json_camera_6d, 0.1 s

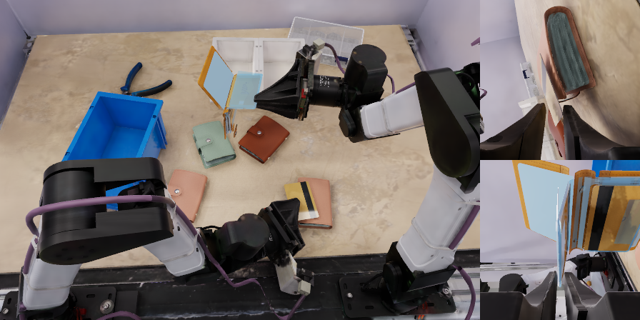R 40 -115 661, -99 -12 8, 0 54 84, 6. L 108 100 721, 81 -21 55, -31 64 70, 16. Camera 702, 0 -53 -85
{"right": {"position": [0.040, -0.115, 0.661], "rotation": [0.142, -0.830, 0.539, 0.002, 0.544, 0.839], "gripper": 0.006}, "left": {"position": [0.108, 0.100, 0.721], "rotation": [0.499, 0.738, -0.454, -0.315, 0.643, 0.698], "gripper": 0.016}}

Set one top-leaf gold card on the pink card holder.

{"right": {"position": [0.040, -0.115, 0.661], "rotation": [0.142, -0.831, 0.538, 0.002, 0.544, 0.839], "gripper": 0.000}, "left": {"position": [0.110, 0.098, 0.720], "rotation": [0.500, 0.739, -0.452, -0.313, 0.641, 0.701], "gripper": 0.016}}
